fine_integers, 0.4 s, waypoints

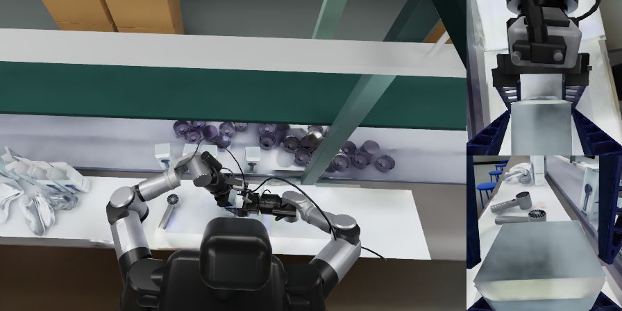R 370 10 126, 13 96 -26, 99 -14 0, 68. L 366 -12 193, -6 -50 -87, -99 13 0, 73. Camera -16 -16 1304, 47 1 -89, 4 -100 1
36972,1047,12645,-15146,-13147,-11616,6800,36595,-1181,19332,17856,-20362,4792,7289

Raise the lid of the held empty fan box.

36969,1050,12647,-15153,-13148,-11598,6434,36591,-1197,19326,17841,-20377,4793,6277
